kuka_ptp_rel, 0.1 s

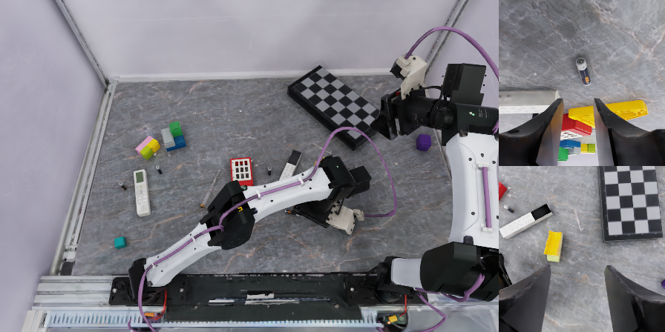R joints -11 76 84 -54 -37 -30, 336 -277 297, 66 49 -57, 58 -81 -1, 55. L joints -68 148 139 -87 -8 50, 216 -95 53, 9 13 -99, -88 47 -2, 29. Camera -164 13 955, 49 3 -87, 0 -100 -3

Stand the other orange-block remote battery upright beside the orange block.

R: GRIP(55.0)
L: PTP_REL {A1 0.01, A2 0.06, A3 0.06, A4 0.02, A5 0.00, A6 0.03}
L: GRIP(28.5)
